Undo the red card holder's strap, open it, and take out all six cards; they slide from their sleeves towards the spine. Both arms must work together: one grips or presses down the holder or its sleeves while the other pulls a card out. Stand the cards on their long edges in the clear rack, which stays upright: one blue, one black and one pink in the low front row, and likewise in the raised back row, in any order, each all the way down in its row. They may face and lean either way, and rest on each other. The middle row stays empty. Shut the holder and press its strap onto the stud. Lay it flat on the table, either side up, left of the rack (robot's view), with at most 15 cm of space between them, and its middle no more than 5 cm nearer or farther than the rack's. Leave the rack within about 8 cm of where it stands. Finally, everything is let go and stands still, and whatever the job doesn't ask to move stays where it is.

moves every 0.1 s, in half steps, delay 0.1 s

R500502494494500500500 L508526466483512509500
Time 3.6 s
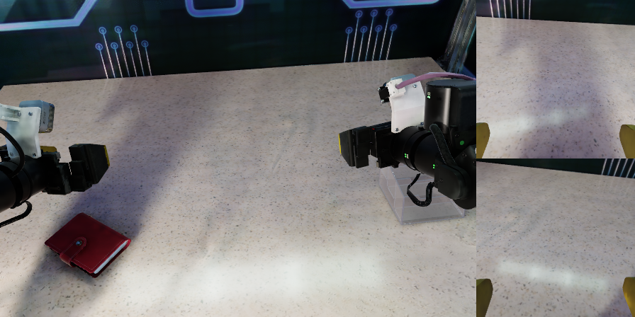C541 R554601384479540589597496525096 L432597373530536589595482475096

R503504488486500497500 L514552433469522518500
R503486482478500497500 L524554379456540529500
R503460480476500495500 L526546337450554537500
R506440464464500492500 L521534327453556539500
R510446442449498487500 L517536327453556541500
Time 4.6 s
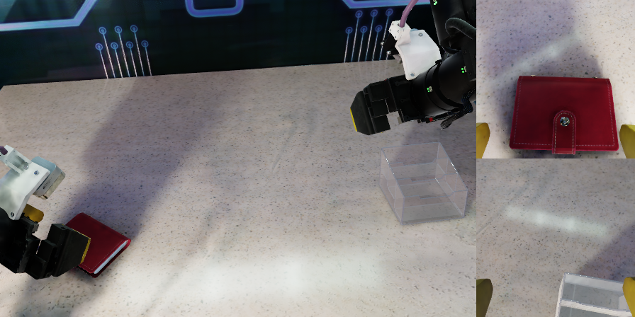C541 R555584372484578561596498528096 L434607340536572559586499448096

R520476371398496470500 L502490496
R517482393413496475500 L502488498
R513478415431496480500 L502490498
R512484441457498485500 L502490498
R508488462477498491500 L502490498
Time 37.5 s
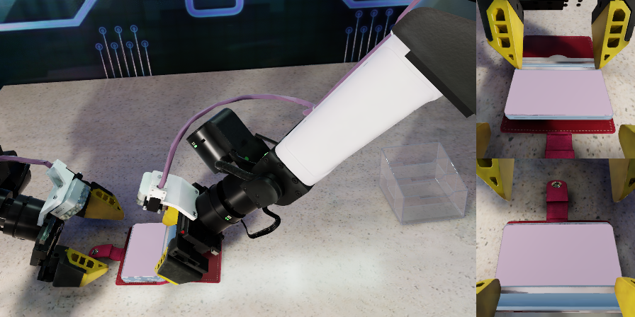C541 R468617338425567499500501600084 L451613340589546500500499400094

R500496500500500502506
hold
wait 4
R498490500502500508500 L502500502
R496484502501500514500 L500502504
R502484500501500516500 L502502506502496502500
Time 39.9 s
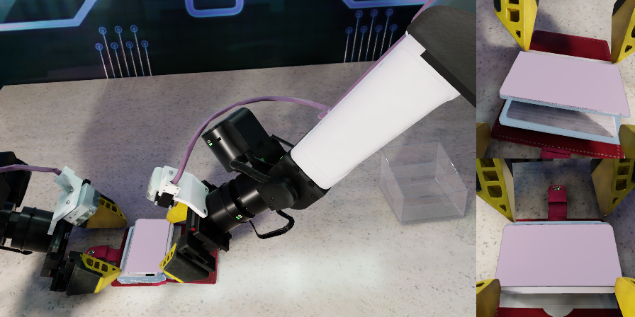C541 R470615338421561499499502600084 L454616339587548510515494401094

L510486499512504499500
L508488502508502498500
L504492504
L504496500
hold
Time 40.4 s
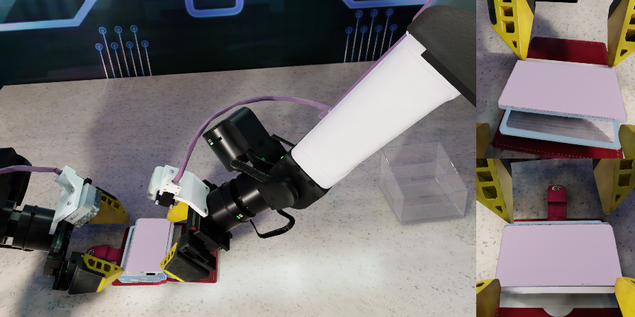C541 R470615338421561499500502600084 L455615339587548511513500401094

hold
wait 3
L502496496
L502496494
L502494492
L502494492
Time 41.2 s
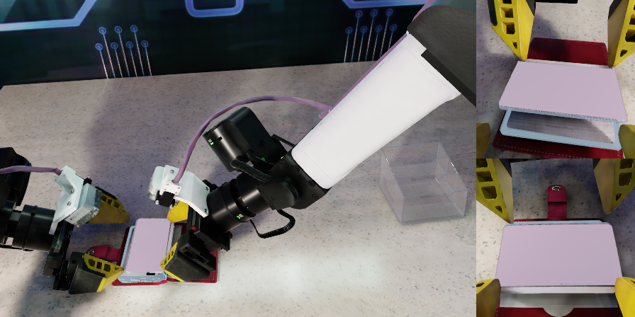C541 R470615338421561499500502600084 L455614339587548512513501401094

L508494495
L514496497
L520500495
L520502495
R496496502 L516504499
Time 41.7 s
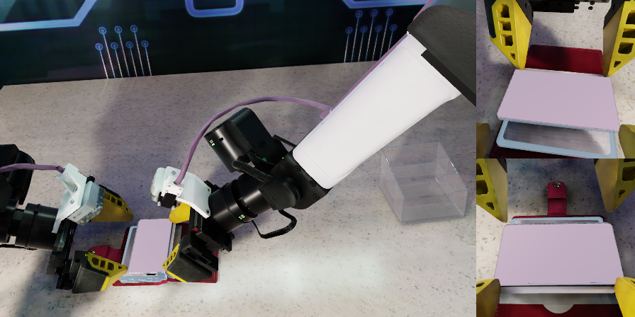C541 R471615338421562498499502600084 L457613338588547512513501401094

R492494502 L512502501
R494496502 L501504514
R494496502 L495506520
R494496502 L497508516
R494498502 L501510514502500504500
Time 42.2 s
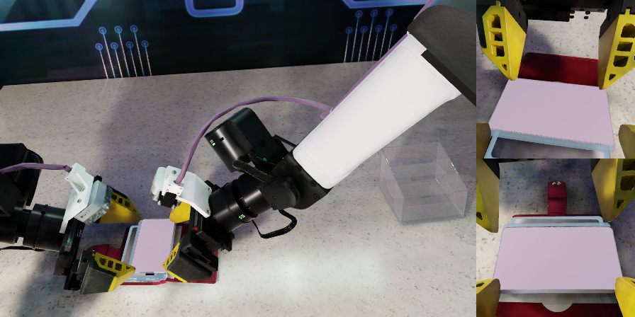C541 R471615338421561499500502600084 L460612338589545510512498401094

R494498502 L506510506502506504500
R496498502 L508512500502510504500
R496496502 L506512500500516506500
R498498502 L504514500500520506500
L500516506498516506500
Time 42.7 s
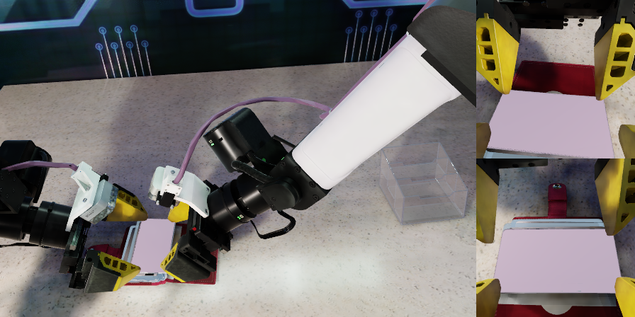C541 R470615338421561499500501600084 L463611338590544505505500400094

L496518502498512506500
L494518500496508506500
L494518502496504506500
L494516504496502506500
L494518504496502506500
